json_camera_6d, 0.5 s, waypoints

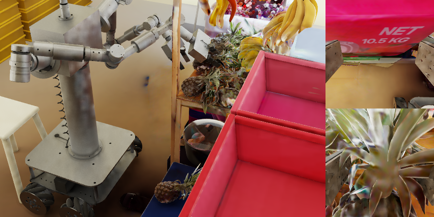R 269 -237 1966, 78 51 35, -21 75 -63, 62. L 121 -252 2265, 54 78 31, -40 56 -73, 78. Camera 1849, 0 -81 -59
{"right": {"position": [0.269, -0.237, 1.966], "rotation": [0.584, -0.419, -0.695, -0.212, 0.748, -0.629], "gripper": 0.062}, "left": {"position": [0.121, -0.252, 2.265], "rotation": [0.745, -0.264, -0.612, -0.397, 0.561, -0.726], "gripper": 0.078}}

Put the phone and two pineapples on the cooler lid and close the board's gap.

{"right": {"position": [0.269, -0.239, 1.968], "rotation": [0.583, -0.417, -0.698, -0.211, 0.752, -0.625], "gripper": 0.000}, "left": {"position": [0.121, -0.252, 2.265], "rotation": [0.745, -0.264, -0.612, -0.397, 0.561, -0.726], "gripper": 0.078}}
